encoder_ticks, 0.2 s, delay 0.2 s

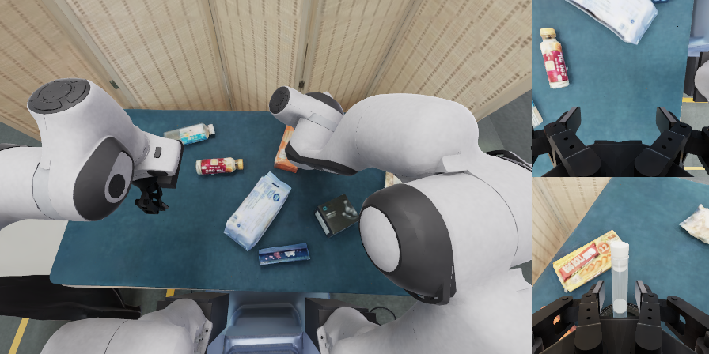R joints 3 25 12 -114 -59 128 77, 622 -203 129, 25 -57 -79, -91 -41 1, 36. L joints 0 -41 0 -153 -1 112 45, 328 244 310, 0 -1 -100, -100 0 0, 85. Camera 135 -14 865, 39 3 -92, 5 -100 -2
2081,2336,2190,752,1375,3500,2929,36,2044,1580,2045,304,2038,3323,2559,85

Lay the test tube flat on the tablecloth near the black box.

2076,2337,2192,751,1372,3507,2933,0,2044,1580,2045,304,2038,3323,2559,85
